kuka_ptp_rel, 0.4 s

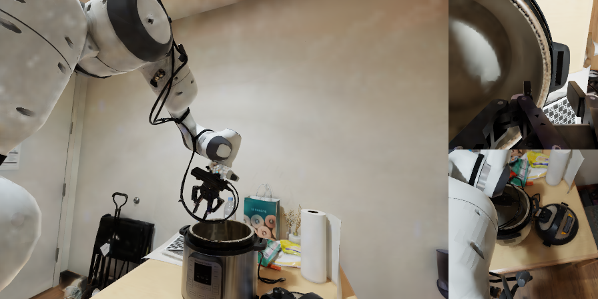R joints 6 18 -9 -107 29 119 -21, 616 55 285, -2 37 -93, -5 93 37, 43. Camera -31 -299 487, 92 38 8, 37 -93 4

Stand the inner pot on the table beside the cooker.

PTP_REL {A1 0.06, A2 1.41, A3 1.10, A4 -1.13, A5 0.77, A6 2.52, A7 -0.50}
GRIP(44.2)
